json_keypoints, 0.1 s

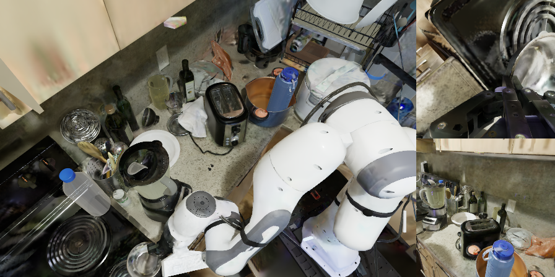R 208 551 133, 4 43 -90, 24 88 42, 5. Camera 7 495 1032, 48 -27 -84, -50 -87 0
{"arm": {"points": [203.6, 499.7, 241.1, 204.9, 540.1, 127.5, 210.7, 561.8, 137.9]}}

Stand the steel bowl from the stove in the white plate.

{"arm": {"points": [191.9, 431.0, 253.8, 199.9, 470.5, 140.3, 203.8, 488.3, 148.5]}}
